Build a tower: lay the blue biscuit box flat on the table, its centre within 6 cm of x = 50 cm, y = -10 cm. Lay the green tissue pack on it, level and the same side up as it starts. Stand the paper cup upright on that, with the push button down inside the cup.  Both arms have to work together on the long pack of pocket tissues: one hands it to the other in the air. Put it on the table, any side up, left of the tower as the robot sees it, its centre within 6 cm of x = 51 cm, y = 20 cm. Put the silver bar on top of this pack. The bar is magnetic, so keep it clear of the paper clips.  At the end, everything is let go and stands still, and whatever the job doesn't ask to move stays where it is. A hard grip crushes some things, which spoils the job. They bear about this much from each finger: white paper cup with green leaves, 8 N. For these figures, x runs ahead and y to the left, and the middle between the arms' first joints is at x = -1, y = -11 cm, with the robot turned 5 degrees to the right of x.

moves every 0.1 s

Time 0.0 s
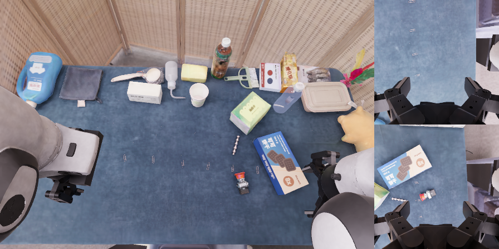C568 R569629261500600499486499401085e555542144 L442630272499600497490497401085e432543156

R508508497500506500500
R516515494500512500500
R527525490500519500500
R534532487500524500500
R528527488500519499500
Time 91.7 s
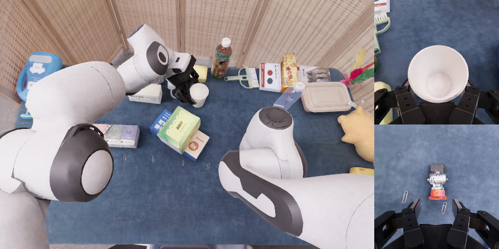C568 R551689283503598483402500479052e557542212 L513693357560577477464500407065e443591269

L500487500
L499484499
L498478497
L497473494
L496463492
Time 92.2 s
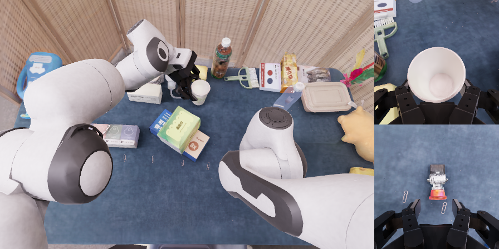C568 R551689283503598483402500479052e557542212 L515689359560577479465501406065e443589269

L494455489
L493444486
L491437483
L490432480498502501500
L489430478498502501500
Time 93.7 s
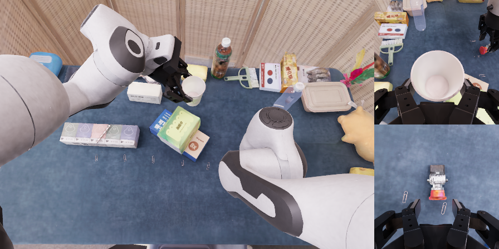C568 R551689282503598483402500479052e557542212 L505650337566575492490498401065e438549239

L472504445502491503500
L474506451502494503500
L477507457502496503500
L480507464502498503500
L483507470502499502500
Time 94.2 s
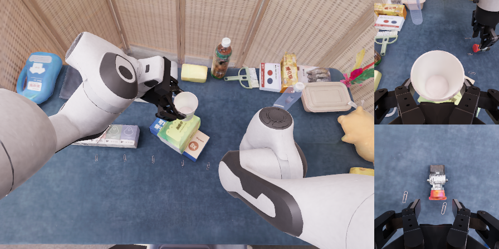C568 R551689282503598483402500479052e557542212 L500652325566575497498498400065e438543228

L486505475502500502500
L487504478503500502500
L488504480503501502500
L489504481502501502500
L489504481
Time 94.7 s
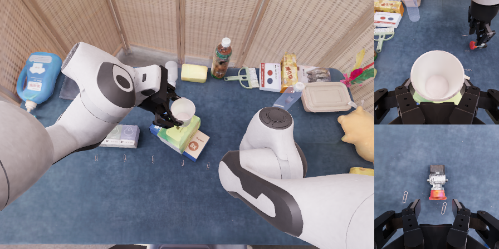C568 R551689282503598483402500479052e557542212 L498654320565576497499498400065e438541225

L490503483
L491502485
L492501487
L492500489
L492499489
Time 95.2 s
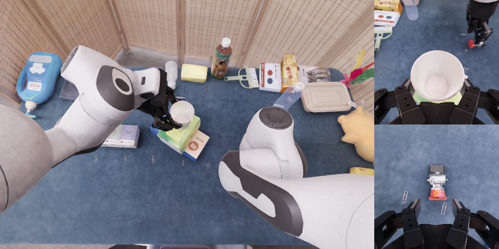C568 R551689282503598483402500479052e557542212 L497655319565576497499497400065e438541224

L493499490
L494499491
L496499493
L498499496
hold
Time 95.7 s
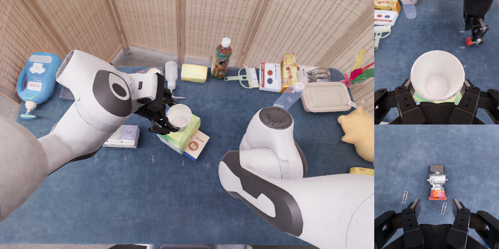C568 R551689282503598483402500479052e557542212 L495655316564577498498499400065e439540221

hold
L501501502
L501501502
L501501502
L501501502
L501501502
L501501502
L501501502
L501501502
R499507499 L501507502
R498515498500498500500 L501512502
R498522497 L501514502
R498528498 L501513501
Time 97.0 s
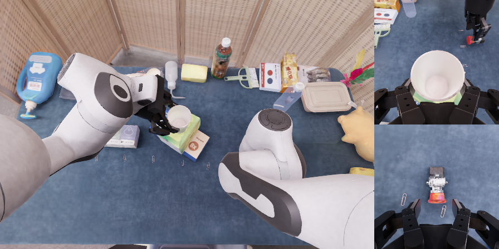C568 R551691281503598482402499478052e557542213 L495657316564577498498499400065e438540222

R499528500 L501510501
R499525502 L501508501
R500521503 L501504502
R500517504 L502503501
R500514505 L502502501
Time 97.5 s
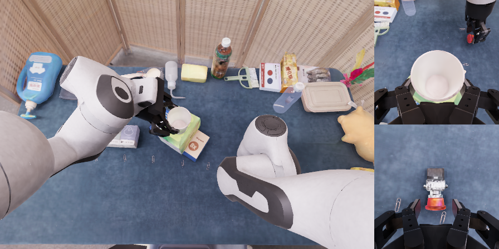C568 R550696280503598481402499478052e557544217 L495659316564577498498499400065e438541224

R500512505 L502501501
R500510505 L502501501
R501509505 L501501501
R501509505502499499474 L501501501501500500519
R501508505502499499474 L501501501501500500519
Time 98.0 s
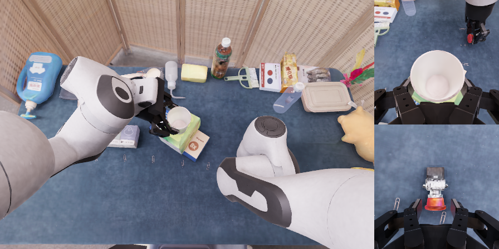C568 R550697280503598482402499478047e557545218 L495660316564577498498499400069e438541224

R501508504501499499478 L501501501500500500516
R501506503501499499489 L501500500500500500507
R501505503501500499492
R501505502501500499492
R501505502500501499492
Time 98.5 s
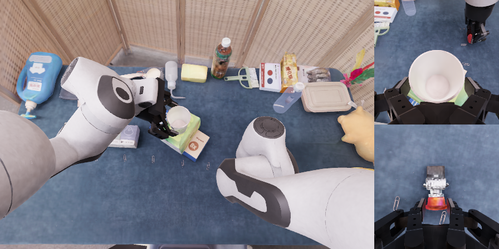C568 R550698280503598483403499476034e556545219 L495660316564577499498500400085e438541224

R501505502
R501505502
R501505502
R501505502
R501495502 L492491501
R501486503 L485482501
R499466504502500501490 L476472500
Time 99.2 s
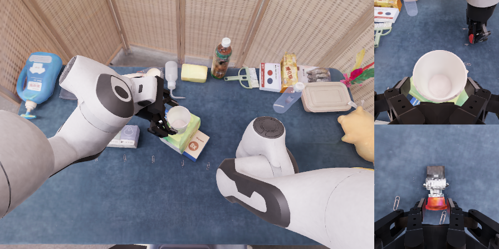C568 R550698280504598483403499476034e556545219 L495659317564577500499501400085e438541224

R497447506503498503490 L469463497
R493435506506496506490 L466462493
R489430504508493510490 L464464491
R487436499509493511490 L468471489497502501500
R485437495511490513490 L458470489496502501500
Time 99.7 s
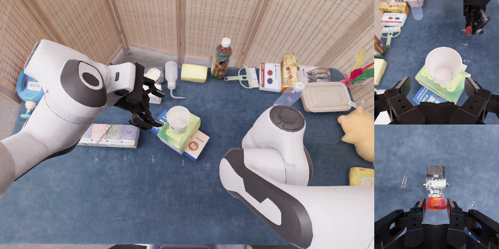C568 R547680287496600494405495470034e557539205 L484647319565576502499503400085e437538216

R484437494512489515490 L448467489496501501500
R483437495513488516490 L444466490496501501500
R483438496513488516490 L445467490496501502500
R485447493511490514490 L456474489497502502500
R484449493510489514490 L467480489497502502500
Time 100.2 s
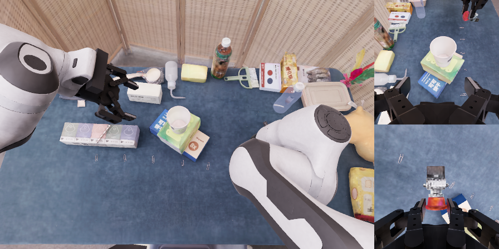C568 R543662291480597509411485456034e558535188 L466636320565576502500503400085e435537211

R482449494511489514490 L474485488496502501500
R482454494510490513490 L480489488496502501500
R480451495511489514490 L485493488496502501500
R478449495511488516490 L489495488497502502500
R480454494510489515490 L492497488497503502500
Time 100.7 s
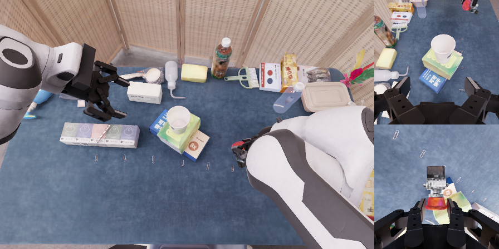C568 R539648293465592519420481444034e560535178 L462633320565576502501503400085e434536210

R476453498512488516490 L493497488497503502500
R472451501514487518490 L493497488497503502500
R466453505515485520490 L493497488497503501500
R463456509516484521490 L494497490497501501500
R461462512517484521490 L495498494
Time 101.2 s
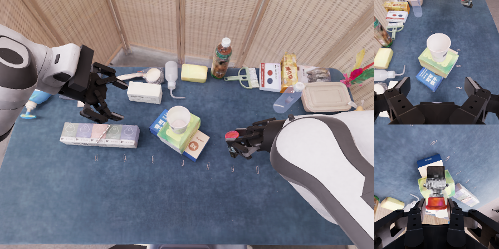C568 R531635296445579527433478429034e564535174 L460633317565576499498501400085e434536209

R459467515517483521490 L498499497
R457474517517483521490
R456479521518483521490
R455484524518484520490
R454487527518484520490
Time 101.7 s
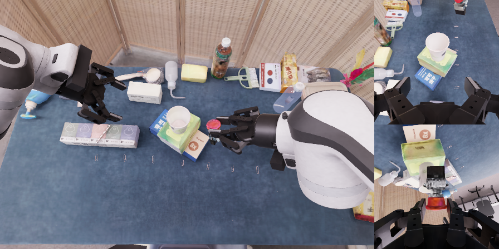C568 R518631302424558530452481414034e564535181 L460632317564577499498500400085e434536208

R454487529519484520490
R456487529519485520490
R466487524515488516490
R470486522513490515490
R472483520513491514490
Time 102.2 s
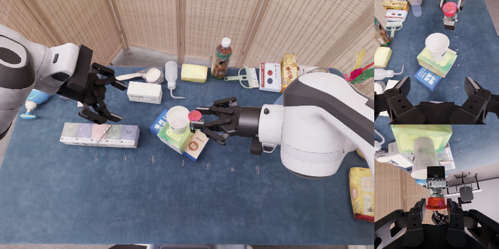C568 R507633308413541526467488407034e560536196 L460632317564577499498499400085e434536208

R473480518513491514490
R475480516511492513490
R480480513509494511490
R483480512508495510490
R484479510508495509490
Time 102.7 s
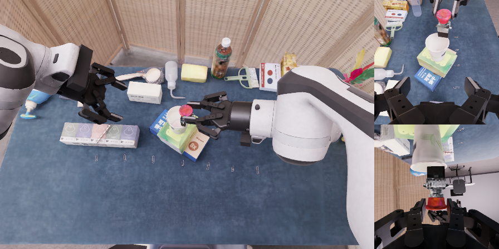C568 R501633312407531522475493403034e556539205 L460632317564577499498499400085e434536208

R484479510508495510490
R484479509508496510490
R484479510508496510490
R486479509508496510490
R488479507507497509490
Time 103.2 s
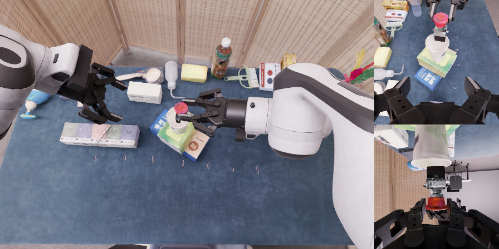C568 R498633314405526520479497402034e554541209 L460632317564577499498499400085e434536208

R490479506505498508490
R492478504505498507490
R493477503505498507490
R493476503505498507490
R493476503504498507490
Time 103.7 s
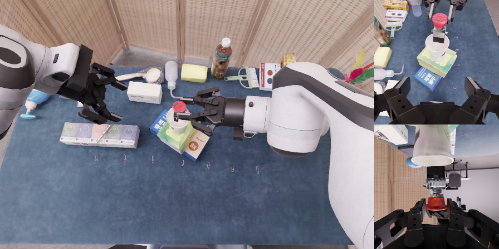C568 R497633315405524519480498402034e554541211 L460632317564577499498499400085e434536208

R495481503503499505490
R498487502502500503490
R500493500
R500497498
R500498498
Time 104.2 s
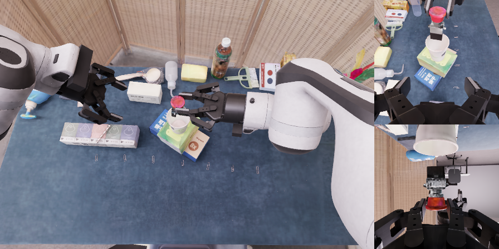C568 R496628316404519519481500402034e554541211 L460632317564577499499499400085e434536208

R499499497
R499499497
R499499497
R500499498
R501500498
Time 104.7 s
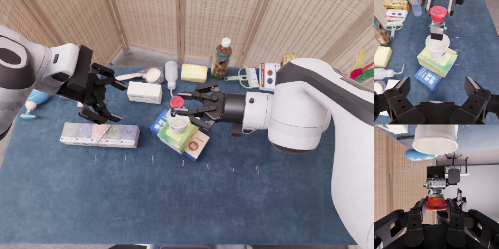C568 R496628316404519519481500402034e554541210 L460632317564577499499500400085e434536208

R501501498
R501501499
hold
hold
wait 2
R499509502
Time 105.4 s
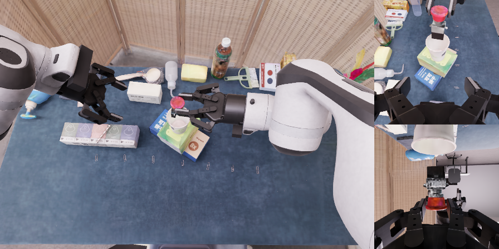C568 R496628315404519519481500402034e554541210 L460633317564577499499500400085e434536208

R498517502
R498526502
R499532503
R499537504
R500537505
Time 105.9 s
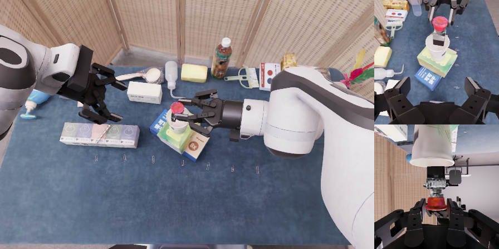C568 R496634315404520520480499402034e553542213 L460633317564577499499500400085e434536208

R499535505
R499532505
R499525505
R499520505501498502490
R499514506501498502490
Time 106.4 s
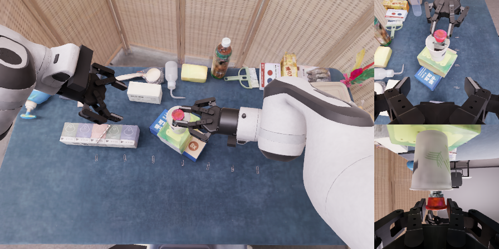C568 R496645314404521521479499402034e551545219 L460633317564577499499500400085e434536208

R498511506501498502490
R498508507501498502490
R498507507501498502490
R498505507501498502514
R498504507501498502514
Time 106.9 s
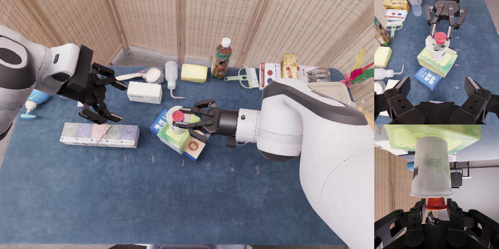C568 R496647314404521521479499402034e551546220 L460633317564577499499500400085e434536208

R498504506501497502514
R498504506501497501505
R499506505
R500506503
R500504501
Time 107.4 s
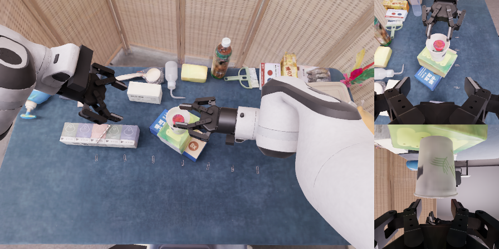C568 R495648316404519519480500402048e550548222 L460633317564577499499500400085e434536208

hold
hold
R501498498
R501498497
R501491497
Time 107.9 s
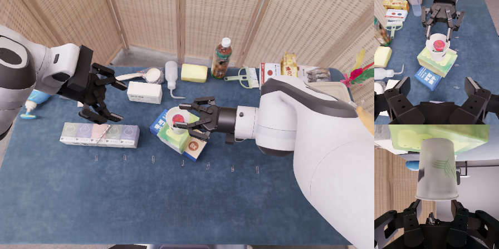C568 R495649317404519518481500402048e550549223 L460633317564577499499500400085e434536208

R502484498
R507477497
R513473496
R525472493
R534473490
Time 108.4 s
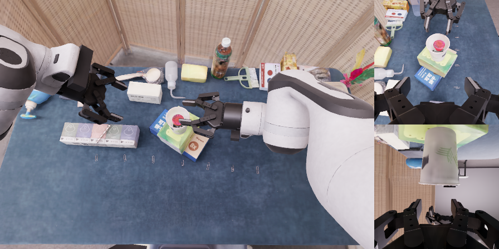C568 R499642317404520517483502402048e552546220 L460633317564577499499500400085e434536208

R532478488498502501500
R531480487498502501537
R525483486497502501537
R521484486497501501533
R517486487497501501523
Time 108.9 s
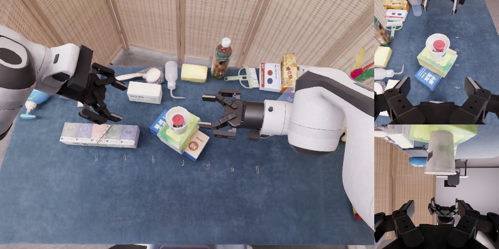C568 R511637315404520518482502402075e557544216 L460633317564577499499500400085e434536208

R514487488497501501514
R509490490498501501505
R507491491
R506492491498501501500
R507492491497501501500
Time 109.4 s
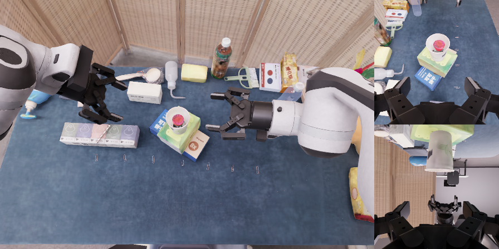C568 R514635314404520518482502402085e558543215 L460633317564577499499500400085e434536208

R508491491497501501500
R509490491497502501500
R507491492498502501500
R504492492
R501494492
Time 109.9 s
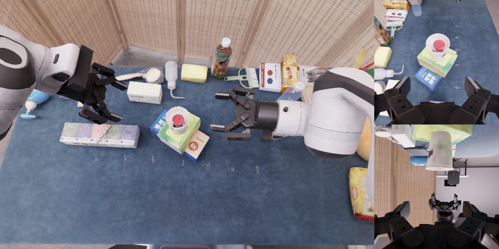C568 R517634314404520518482502402085e559543214 L460633317564577499499500400085e434536208

R499495492
R499495493
R499495494
R499496496
R500498498
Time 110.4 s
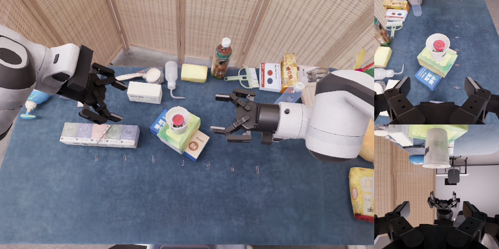C568 R517632312404519519481500402085e559542212 L460633317564577499499500400085e434536208

hold
R500502501
R500503502
R500503502
R500503502
R499502502
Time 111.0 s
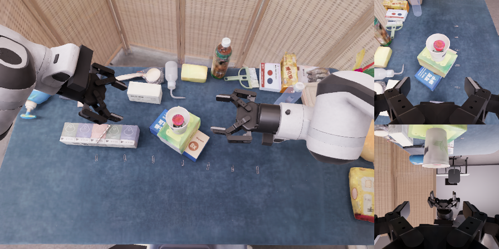C568 R517632311404519519481500402085e560541211 L460633317564577499499500400085e434536208

R499502502
R499502501
R499501501
hold
hold
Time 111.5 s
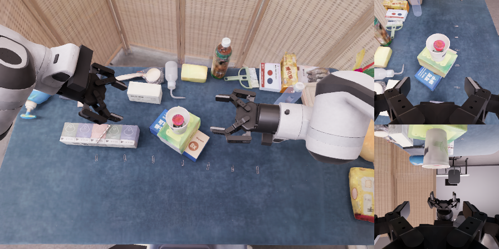C568 R517632311404519519481500402085e560541211 L460633317564577499499500400085e434536208

hold
hold
hold
hold
hold
